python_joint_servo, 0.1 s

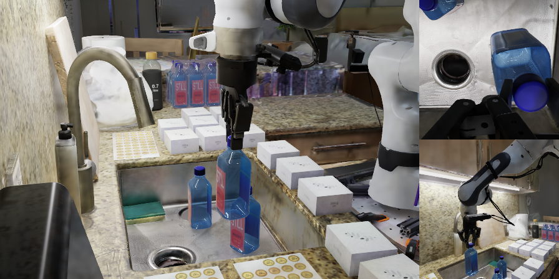R joints 0 -6 5 -131 -2 125 19, 496 40 179, 0 -3 -100, 20 98 -3, 29. Camera 875 772 459, -39 -87 -32, -91 41 0
arm.servo_j([0.008, -0.107, 0.079, -2.294, -0.030, 2.190, 0.328])
arm.gripper.move(0.029)

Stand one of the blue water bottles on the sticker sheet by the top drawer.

arm.servo_j([0.011, -0.123, 0.077, -2.261, 0.008, 2.141, 0.292])
arm.gripper.move(0.010)
